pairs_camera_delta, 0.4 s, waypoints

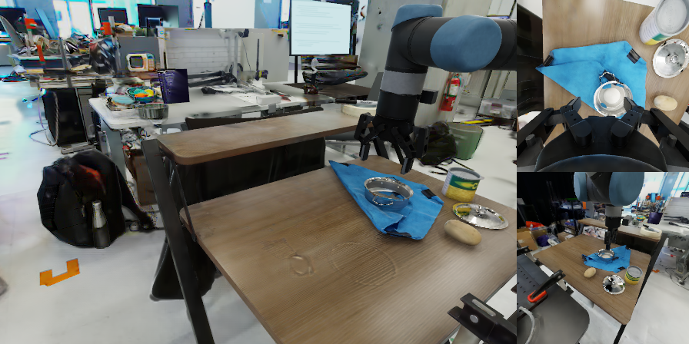R 271 -18 674, -4 90 43, 69 33 -64, 85. Camera 340, 4 -90 -43

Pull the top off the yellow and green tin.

position x=+75 y=-1 z=+12 rotation rx=-1.4 ry=+30.9 rz=+14.6 grip=-1
